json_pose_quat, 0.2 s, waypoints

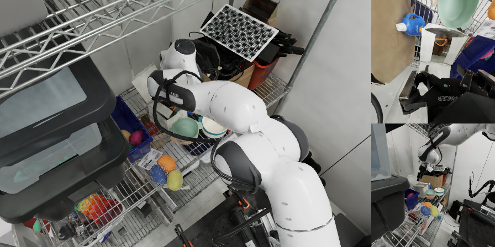R 834 -87 195, 33 12 -94, -44 89 -4, 88. Camera 181 236 1098, 44 -30 -85, -56 -83 1
{"arm": {"position": [0.834, -0.087, 0.195], "rotation": [0.178, -0.228, 0.957, 0.022], "gripper": 0.088}}

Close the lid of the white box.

{"arm": {"position": [0.841, -0.067, 0.205], "rotation": [0.191, -0.330, 0.924, -0.029], "gripper": 0.089}}
